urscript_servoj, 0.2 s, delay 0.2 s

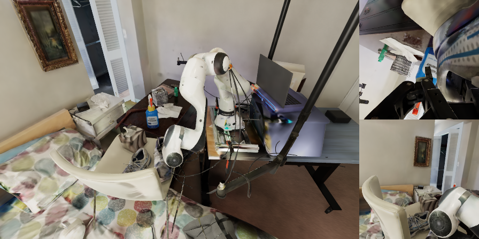R joints 40 40 20 -100 -49 83 134, 398 305 149, 20 -83 -51, 83 42 -36, 30. Camera 285 1052 902, 4 -79 -62, -100 -5 0
servoj([0.6897, 0.7035, 0.3574, -1.7419, -0.8504, 1.4443, 2.3460])
rq_move(165)

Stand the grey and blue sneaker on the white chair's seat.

servoj([0.6889, 0.6054, 0.3751, -1.7325, -0.8107, 1.3651, 2.2850])
rq_move(164)
